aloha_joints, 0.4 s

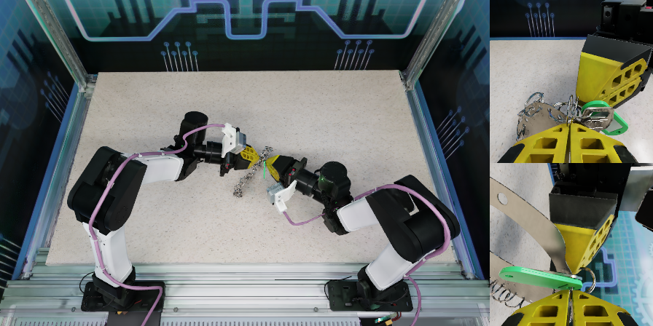R joints 27 94 20 69 -27 -90, 310 -64 153, 58 81 -8, 9 4 100, 3. L joints -27 109 56 27 60 23, 325 -25 148, 0 -97 -24, -100 0 -1, 2. Camera -159 -2 953, 50 1 -86, 0 -100 -1
[-0.473, 1.905, 0.975, 0.469, 1.051, 0.402, 0.02, 0.470, 1.634, 0.346, 1.197, -0.472, -1.572, 0.03]

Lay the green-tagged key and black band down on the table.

[-0.474, 1.906, 0.976, 0.467, 1.057, 0.407, 0.00, 0.467, 1.662, 0.379, 1.216, -0.476, -1.578, 0.00]
